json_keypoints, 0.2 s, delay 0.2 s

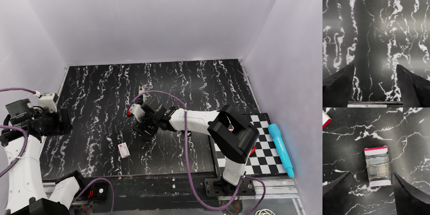R 253 44 55, 22 60 -77, 93 -37 -1, 58. L 224 373 177, 66 1 -75, 2 -100 1, 62. Camera -129 -37 835, 55 0 -84, -3 -100 -2
{"right": {"points": [225.6, -27.6, 147.1, 216.2, 58.5, 55.3, 288.9, 29.9, 54.3]}, "left": {"points": [144.7, 371.5, 267.0, 225.2, 331.9, 177.3, 223.1, 413.8, 176.7]}}

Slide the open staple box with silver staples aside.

{"right": {"points": [239.3, -41.3, 153.9, 219.5, 48.3, 67.3, 295.5, 30.4, 66.5]}, "left": {"points": [144.9, 371.5, 266.9, 225.3, 331.8, 177.3, 223.4, 413.9, 176.7]}}
